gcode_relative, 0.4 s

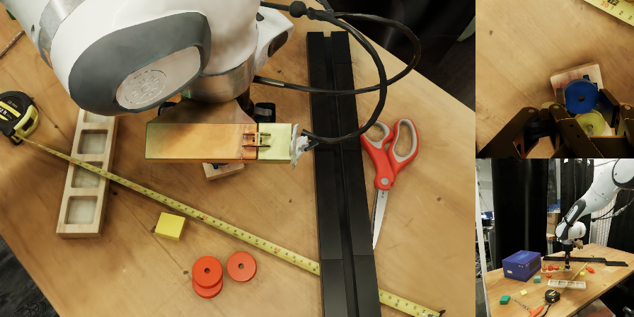R 616 -132 33, -1 0 -100, -60 80 0, 35. Camera 406 -336 568, 35 29 -89, 61 -79 -2

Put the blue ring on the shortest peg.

G91 G1 X-1.5 Y-0.9 Z-2.2 A0.0 B0.0 C0.0 S0.0
